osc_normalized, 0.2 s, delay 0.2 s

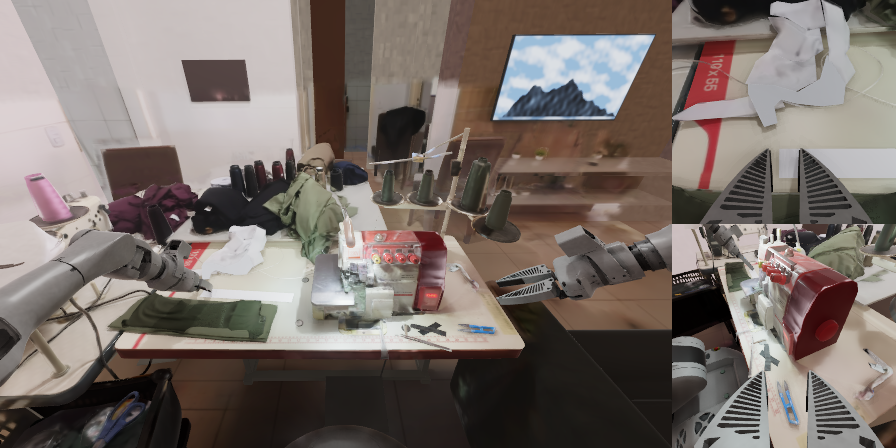R 374 -386 163, 32 67 -67, 90 -44 0, 54. L 535 460 22, 57 -5 -82, -8 -100 0, 35. Base. Camera -118 26 645, 86 0 -51, 0 -100 -1

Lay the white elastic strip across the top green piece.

[0.000, 0.000, 0.000, 0.000, 0.000, 0.000, 0.10, -0.001, -0.002, -0.006, 0.000, 0.000, 0.000, 0.40, 0.000, 0.000, 0.000]
